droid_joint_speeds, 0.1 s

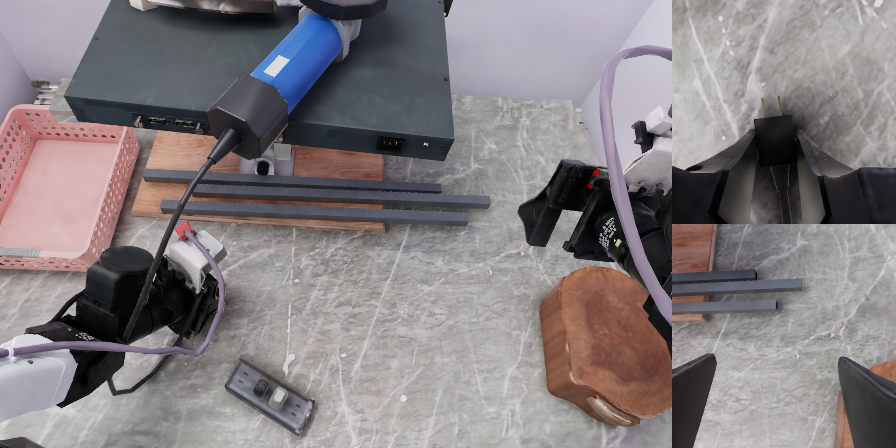R joints -5 54 53 -28 -7 5, 308 -306 238, 88 5 -48, -1 -99 -13, 88. L joints -23 77 18 21 12 9, 272 157 20, 63 -50 -60, -61 -79 1, 29. Camera 2 -3 700, 51 -4 -86, 1 -100 6

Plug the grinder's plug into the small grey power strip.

[0.00, 0.00, 0.00, 0.00, 0.00, 0.00, 0.00, 0.04, 0.00, -0.02, -0.02, 0.19, 0.08, 0.72]
